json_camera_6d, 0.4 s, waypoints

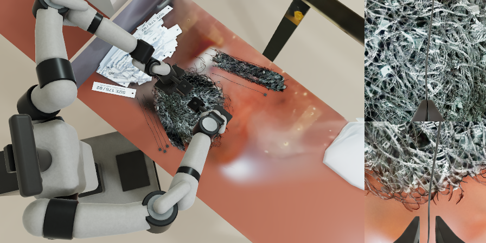R 111 17 1273, 0 18 98, 65 -74 14, 11. L -7 -103 1300, 42 52 74, -67 73 -14, 1. Camera 1368, 0 -18 -98
{"right": {"position": [0.111, 0.017, 1.273], "rotation": [-0.756, -0.644, 0.117, 0.654, -0.743, 0.139], "gripper": 0.011}, "left": {"position": [-0.007, -0.103, 1.300], "rotation": [0.611, 0.445, -0.655, -0.674, 0.726, -0.136], "gripper": 0.001}}

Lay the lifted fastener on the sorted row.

{"right": {"position": [0.111, 0.020, 1.264], "rotation": [-0.756, -0.644, 0.121, 0.655, -0.743, 0.139], "gripper": 0.030}, "left": {"position": [-0.005, -0.103, 1.299], "rotation": [0.606, 0.445, -0.659, -0.676, 0.725, -0.132], "gripper": 0.000}}
